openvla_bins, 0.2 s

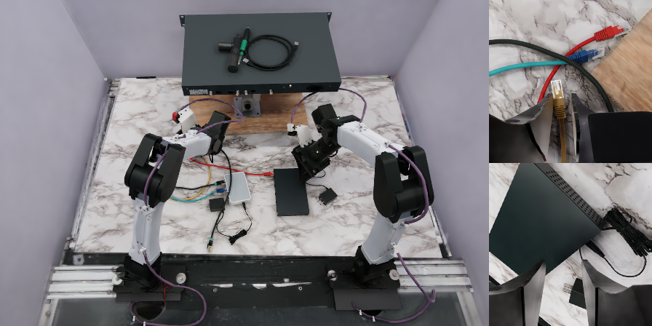R 196 39 1016, -42 44 79, 70 -40 59, 40. L -198 -69 1113, -64 -22 73, 65 -66 38, 22. Camera 965, 0 -49 -87

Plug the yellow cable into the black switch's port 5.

128 128 128 128 128 128 114 128 128 128 128 128 128 61
